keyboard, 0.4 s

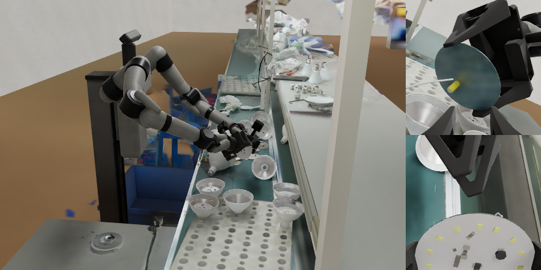R 165 636 1575, 59 48 65, 72 -68 -15, 76. L 181 645 1641, -23 -21 -95, -84 -45 30, 24. Camera 879, 0 34 94, 100 0 0

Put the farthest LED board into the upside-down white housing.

R> a5 f17 s30 k6 e9 j12 x5 L> a13 f12 s17 i7 e6 l13
